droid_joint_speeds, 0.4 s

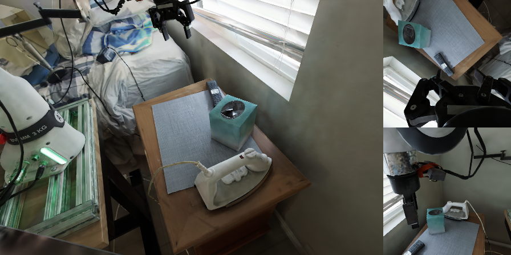R joints -1 -2 18 -141 -11 141 -11, 468 124 291, 7 -11 -99, -61 78 -13, 86. Camera 282 -502 542, 18 66 -73, 90 -40 -15

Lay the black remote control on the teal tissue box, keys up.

[-0.11, 0.83, -0.06, 0.50, -0.22, 0.27, -0.69, 0.01]
